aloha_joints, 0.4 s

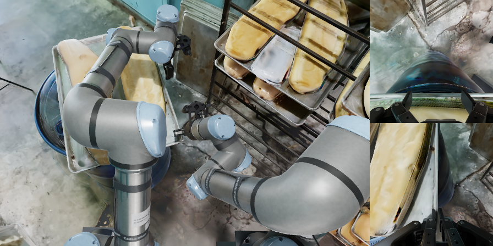R joints -45 -106 -137 3 95 29, 444 10 40, 30 41 -86, 34 -89 -31, 8. L joints -96 -132 -69 -71 95 64, 724 90 61, -4 9 -99, -94 -33 0, 88. Camera 42 -4 1005, 42 0 -91, 2 -100 1
[-1.676, -2.310, -1.210, -1.239, 1.665, 1.120, 1.00, -0.792, -1.849, -2.394, 0.059, 1.659, 0.501, 0.09]

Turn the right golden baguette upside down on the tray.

[-1.620, -2.259, -1.323, -1.177, 1.684, 1.179, 1.00, -0.792, -1.852, -2.394, 0.058, 1.659, 0.502, 0.00]
